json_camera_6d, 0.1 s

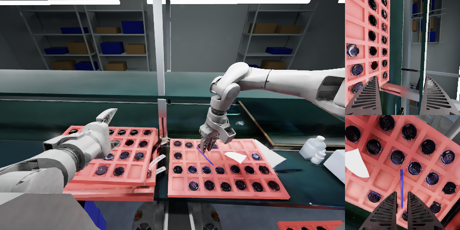R 167 173 695, -5 78 62, -88 26 -40, 27. L -217 44 528, 2 -21 98, -1 -98 -21, 119. Base. Camera 602, 0 -84 -55
{"right": {"position": [0.167, 0.173, 0.695], "rotation": [0.477, 0.565, -0.673, -0.878, 0.261, -0.402], "gripper": 0.027}, "left": {"position": [-0.217, 0.044, 0.528], "rotation": [-1.000, 0.003, 0.020, -0.008, -0.979, -0.206], "gripper": 0.119}, "base": [0.000, 0.000, 0.000]}

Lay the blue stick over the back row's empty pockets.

{"right": {"position": [0.167, 0.172, 0.695], "rotation": [0.477, 0.565, -0.673, -0.878, 0.261, -0.402], "gripper": 0.027}, "left": {"position": [-0.216, 0.044, 0.528], "rotation": [-1.000, 0.004, 0.021, -0.008, -0.979, -0.206], "gripper": 0.119}, "base": [0.000, 0.000, 0.000]}
